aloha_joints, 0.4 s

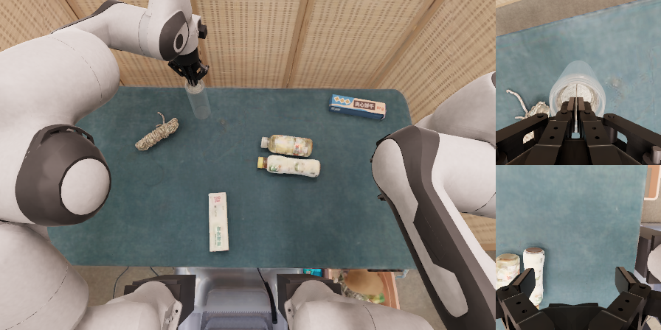R joints -6 -40 -10 -152 -7 111 33, 315 -353 313, -2 1 -100, -100 -1 2, 85. L joints 7 33 -21 -88 13 119 -48, 687 135 198, 0 0 -100, -24 -97 0, 2. Camera 139 -32 877, 35 -2 -94, -1 -100 2
[0.124, 0.576, -0.363, -1.539, 0.230, 2.072, -0.840, 0.03, -0.109, -0.699, -0.183, -2.648, -0.118, 1.930, 0.572, 1.00]

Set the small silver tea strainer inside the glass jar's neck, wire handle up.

[0.125, 0.577, -0.366, -1.539, 0.228, 2.073, -0.839, 0.00, -0.109, -0.699, -0.183, -2.648, -0.118, 1.930, 0.572, 1.00]
